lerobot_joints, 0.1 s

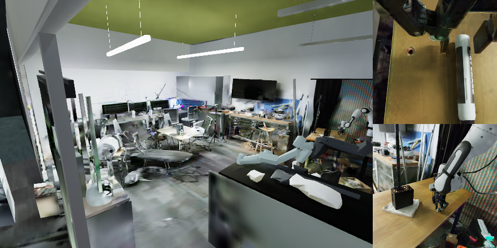R joints -7 13 -3 -149 0 162 -102, 434 -76 19, -1 -1 -100, 100 4 -1, 36. Camera -24 4896 1231, 71 -66 -25, -68 -73 0
{"j1.pos": -6.7, "j2.pos": 12.8, "j3.pos": -2.5, "j4.pos": -148.7, "j5.pos": -0.1, "j6.pos": 162.3, "j7.pos": -102.4, "grip.pos": 41}

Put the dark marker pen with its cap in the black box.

{"j1.pos": -7.4, "j2.pos": 13.7, "j3.pos": -1.9, "j4.pos": -148.2, "j5.pos": 1.1, "j6.pos": 162.8, "j7.pos": -103.2, "grip.pos": 41}
